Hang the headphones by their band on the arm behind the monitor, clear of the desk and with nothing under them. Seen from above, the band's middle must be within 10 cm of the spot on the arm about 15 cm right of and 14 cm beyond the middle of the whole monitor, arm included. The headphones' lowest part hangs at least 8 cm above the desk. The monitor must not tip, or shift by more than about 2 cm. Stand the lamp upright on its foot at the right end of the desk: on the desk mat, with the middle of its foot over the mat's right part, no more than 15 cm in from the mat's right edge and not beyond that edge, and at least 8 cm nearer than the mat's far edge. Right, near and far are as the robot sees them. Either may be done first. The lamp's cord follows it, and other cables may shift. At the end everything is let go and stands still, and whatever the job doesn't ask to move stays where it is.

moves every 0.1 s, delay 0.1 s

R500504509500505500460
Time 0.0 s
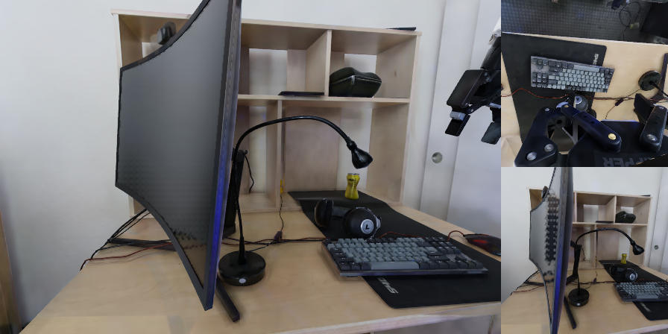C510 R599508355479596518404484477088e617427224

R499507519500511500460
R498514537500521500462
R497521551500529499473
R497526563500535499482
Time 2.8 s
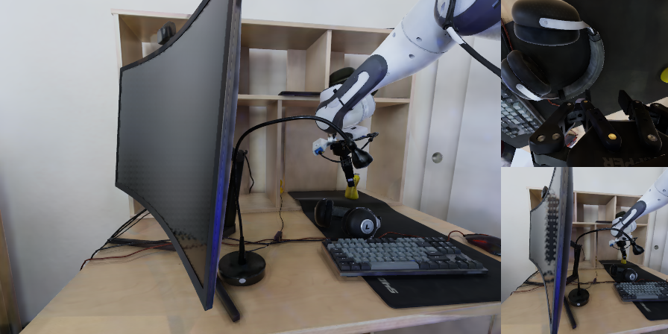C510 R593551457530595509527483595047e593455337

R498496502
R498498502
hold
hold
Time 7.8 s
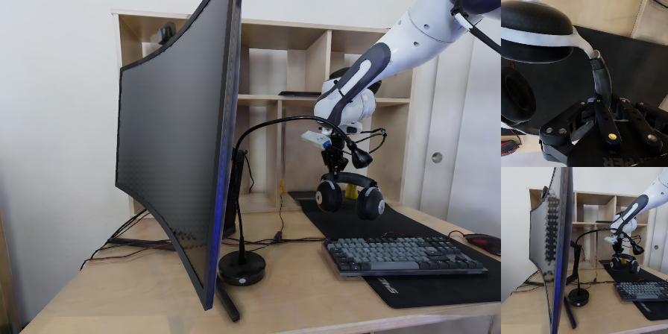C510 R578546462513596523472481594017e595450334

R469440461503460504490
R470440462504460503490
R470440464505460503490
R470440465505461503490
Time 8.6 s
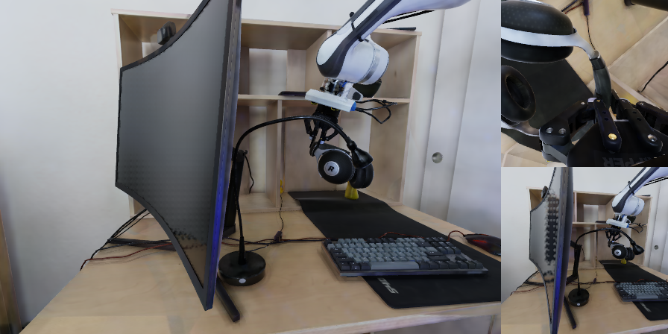C510 R553515448476593526415467541017e602432318

R477451469504466500490
R480455473503470500490
R486462479503477500490
R491468484502482500490
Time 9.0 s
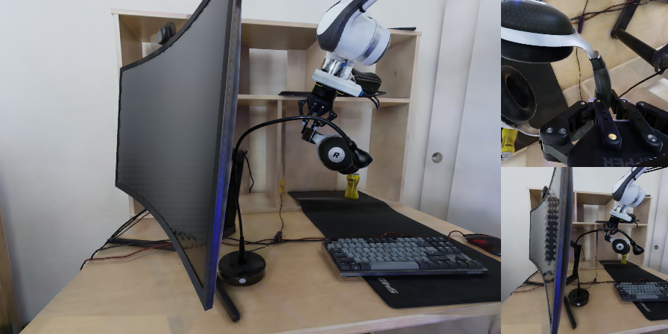C510 R544503441465591520408462510017e603429314

R497477488502489499490
R502483491501493498490
R504486492501497498490
R505487493500498498490
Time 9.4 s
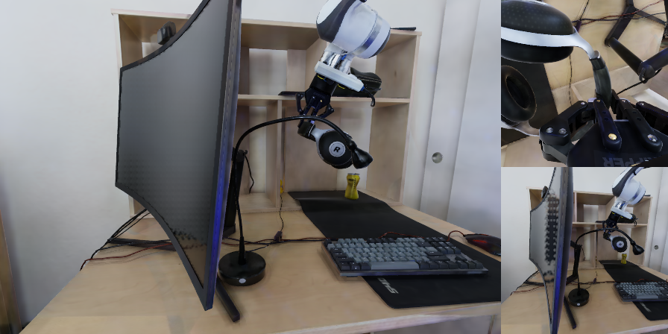C510 R541499439462591518408461499017e603428314

R505487493
R505487493
R505488494
R505491495
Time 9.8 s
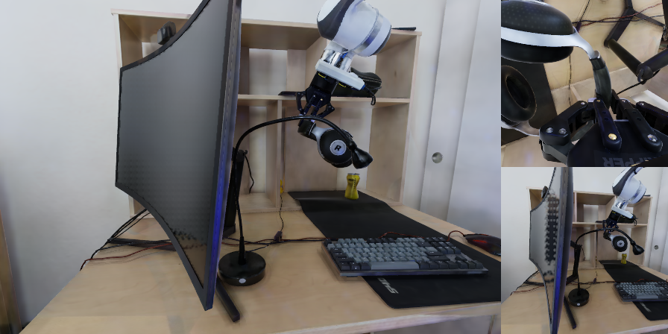C510 R541498438461591517408461498017e604428313

R504496497
R502500498
R502503500
R501505500
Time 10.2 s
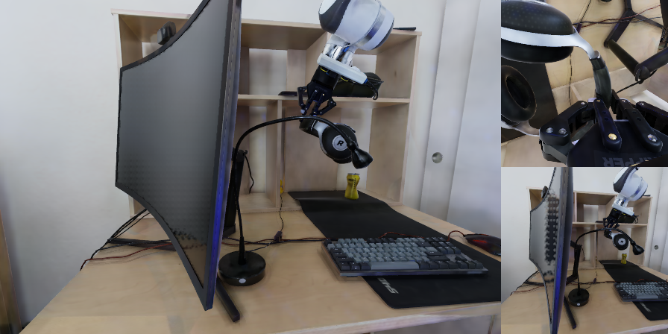C510 R542495437462591517408462497017e604427312

R501504500
R501504500
R500503501
R500502501
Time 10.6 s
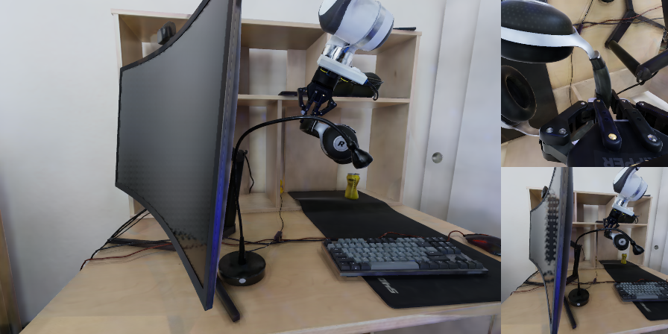C510 R542496437463591517407463497017e604427312

hold
hold
R500500502
R500500502
R500500502
R500500502
R499500502
R499500502
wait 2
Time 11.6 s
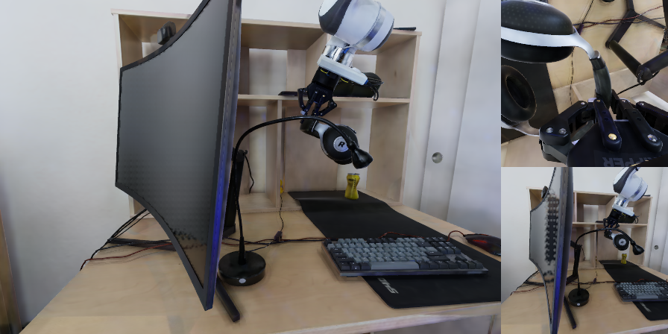C510 R542496437463591517407463497017e604427312

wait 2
R494496497501496503490
R489491493503491506490
R477482485506483512490
R470474477508476517490
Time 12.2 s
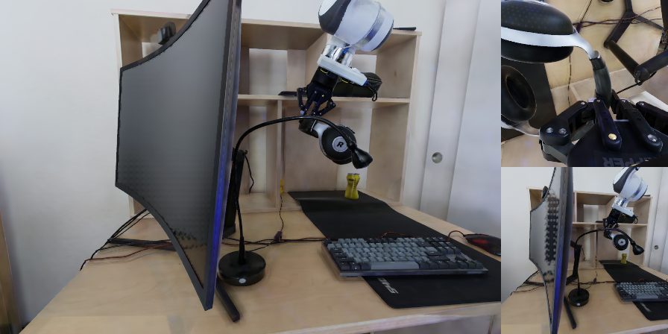C510 R540495437460590517408460493017e604427311

R465467470510470520490
R463462465512466522490
R460460461513463523490
R459458458513462524490
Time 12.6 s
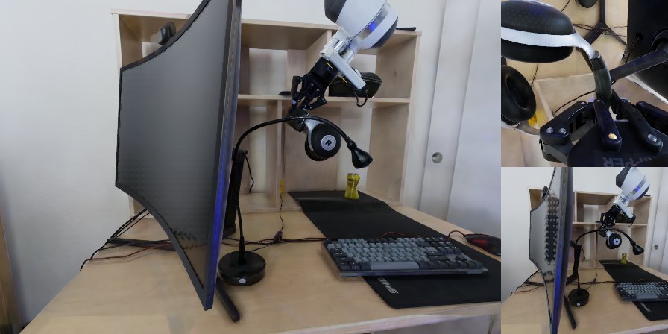C510 R529487430439578510424445466017e606426310

R458457458513462525490
R457456460513461526490
R456454463513461527490
R455451467513460529490
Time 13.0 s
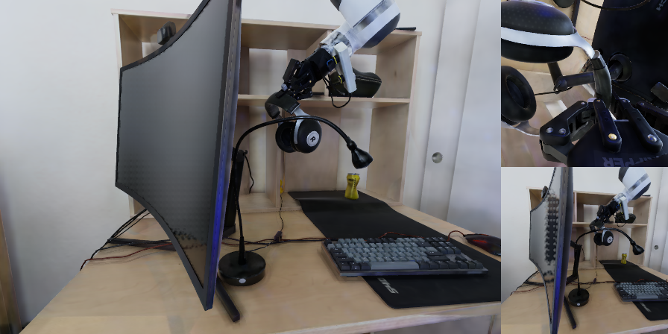C510 R517478418423564493454438437017e608426310

R456448470513460531490
R457446472512460532490
R458451475511463531490
R458457477510466530490
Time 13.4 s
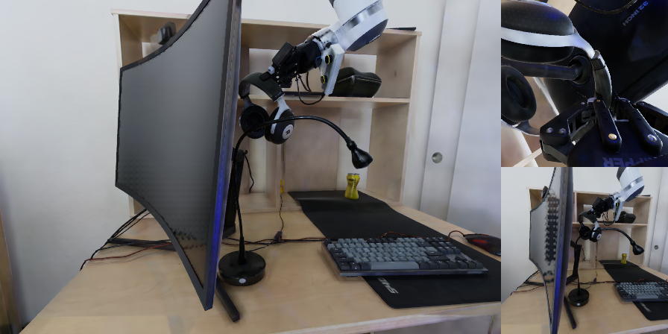C510 R505468406418548469495440420017e609432318

R460481483508474524490
R463502487506481518490
R471513493504488513490
R479514495502492509490
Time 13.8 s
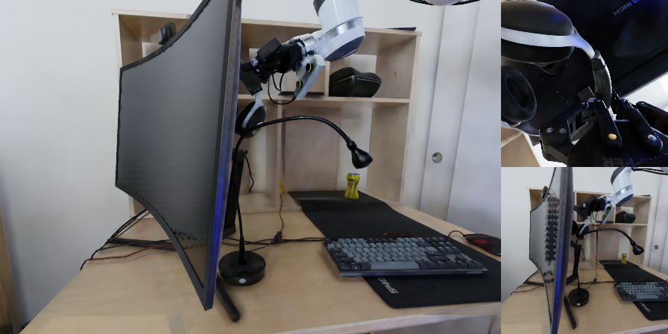C510 R493466400419536453524447419017e607441328

R488504499502495507490
R494495503503497506490
R497489504503498506490
R497487504504498505490
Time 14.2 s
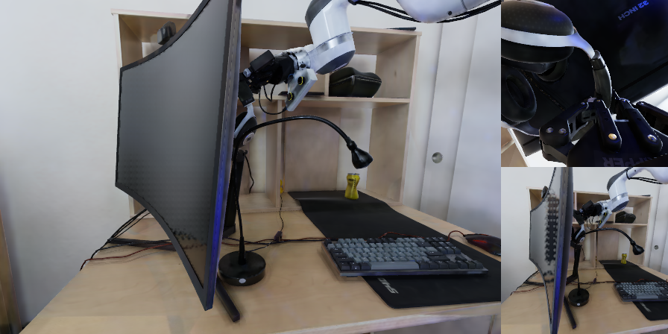C510 R489471398421533449529446421017e605445331

R497488503503498505490
R497489502503498505490
R497491501502498504490
R498493500501498504490
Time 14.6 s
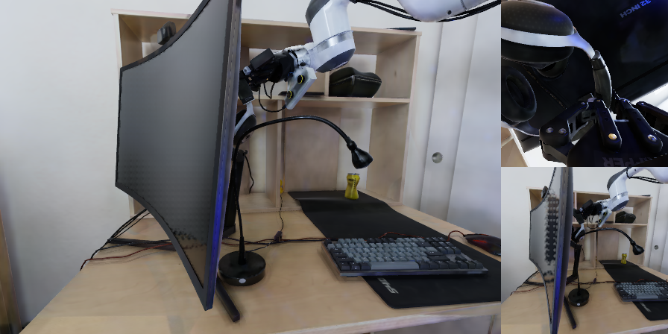C510 R489469399420533450530449419017e605445331

R499496500
R501497499
R501498498
R501498498
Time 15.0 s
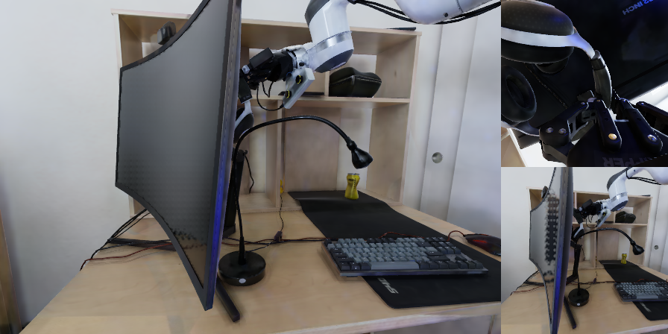C510 R488468400420532449532451419017e604446332

R501498498
R500498498
hold
hold
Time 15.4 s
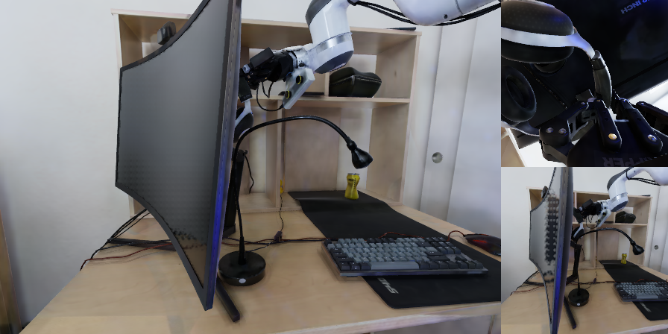C510 R488468399420530448533450420017e604446332

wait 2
R499505502499501500490
R497509504497500501490
R494515506495500502490
R491520507494500503490
R492524512493500505490
R494525517492501505490
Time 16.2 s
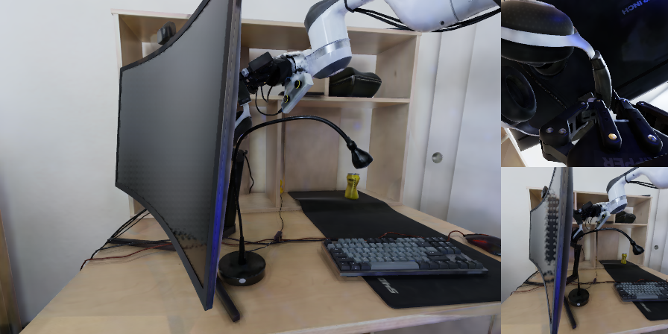C510 R487471400420527447534448422017e604449334

R496523519493502505490
R498519519494502505490
R496511516497502504490
R494504514499501504490
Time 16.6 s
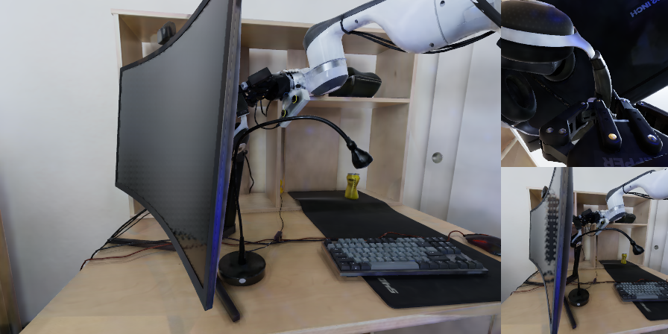C510 R487478404418520446536444425017e604455337

R493498511500501503490
R493495510501501502490
R495492509502502501490
R498491508503502500490
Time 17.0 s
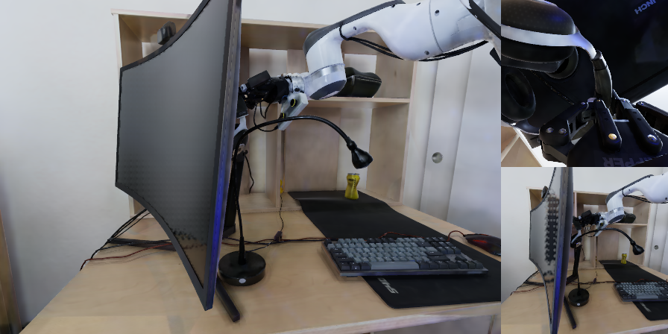C510 R486477405417517446537445425017e603457339

R500490508503502500490
R502490507503502499490
R505492503503502497490
R506493500504502496490
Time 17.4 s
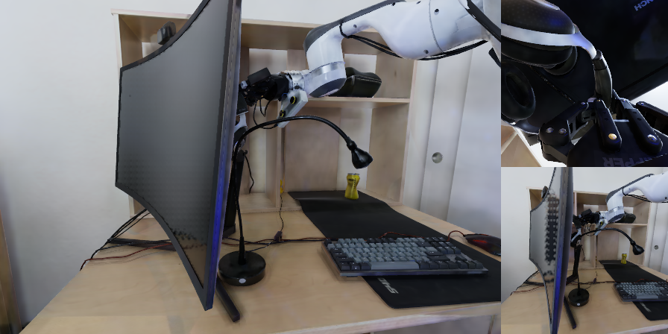C510 R486475406417517446538446425017e602457339

R508496498503502495490
R509501497502502495490
R508510501499502496490
R506519504497502498490
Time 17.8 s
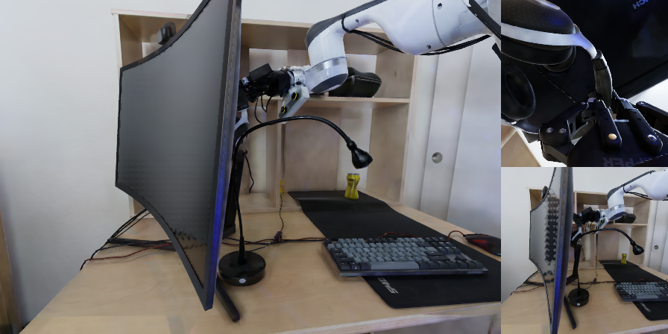C510 R487473406417519447537447424017e603456338

R505528508495502499490
R503531511493502501490
R501531514492503503490
R499530515492503504490
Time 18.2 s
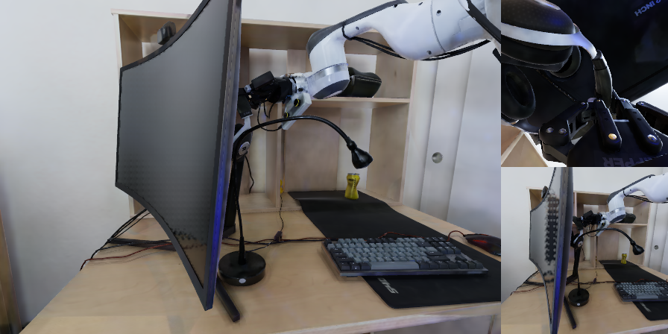C510 R489479408417517448535444425017e603458339

R498527516493503504490
R498527516494503503490
R497523513496502501490
R496518510497502501490
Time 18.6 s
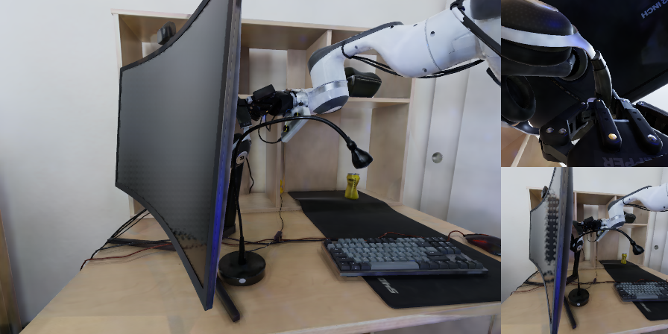C510 R489484411415510448537441428017e604463342

R496512507
R496508505
R496506504
R496505504
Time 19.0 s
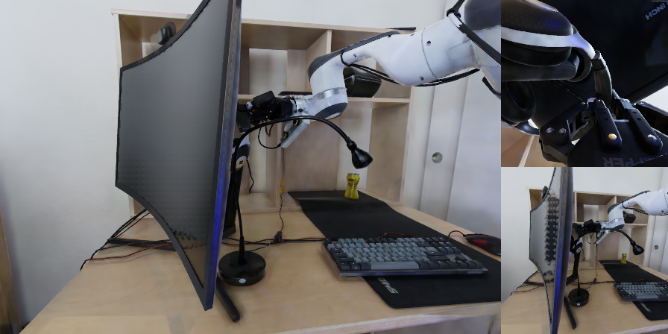C510 R489488413414508449537440429017e603466343

R496504503
R496504503
R497504503
R497503503
R498502503
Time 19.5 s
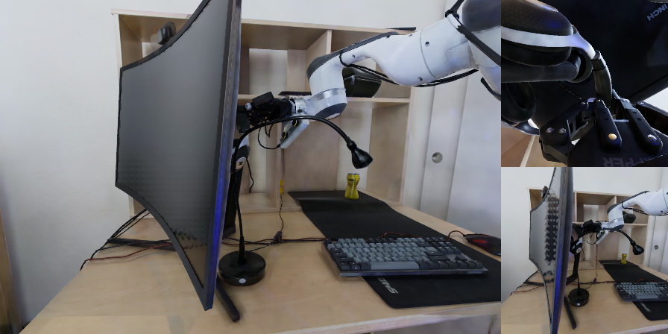C510 R489488413414508449537440429017e603467343

R499500502
hold
hold
hold
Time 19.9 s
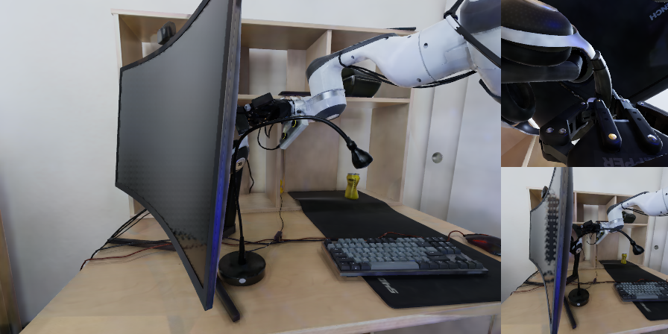C510 R488489414414508449536440429017e602467343

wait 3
R497511498502499496490
R493522496505498493490
R491533498501498487490
R489540500497499482490
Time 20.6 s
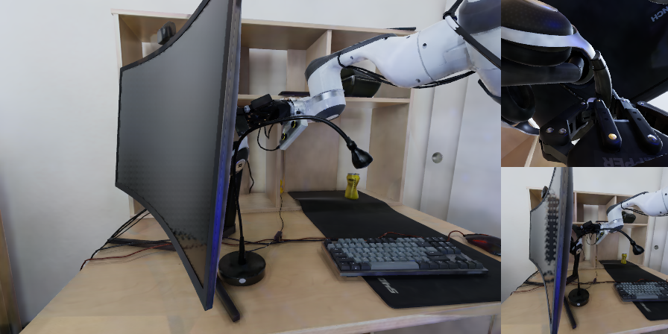C510 R488490414414509449536440429017e602467343

R492539503494500482490
R495536505494501485490
R499533505496501490490
R502531505498500494490
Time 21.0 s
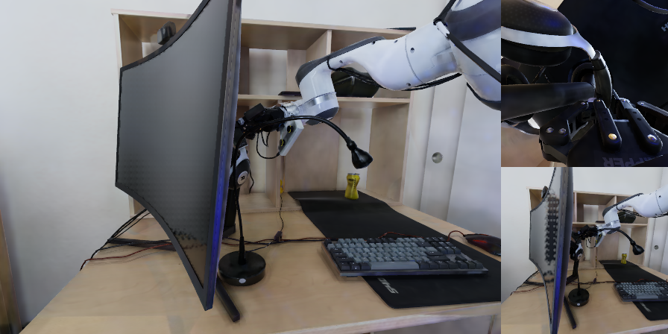C510 R484501413417521448525431432017e597469344

R503523504500500496490
R503515503
R502509502
R502507501
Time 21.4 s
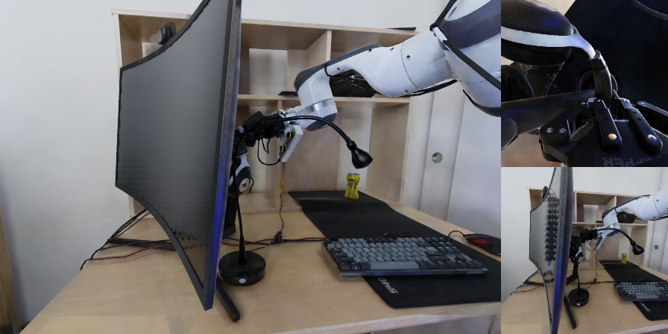C510 R484506414417522449523429433017e596471344

R502507501
R502507500
R501507500
R501506500
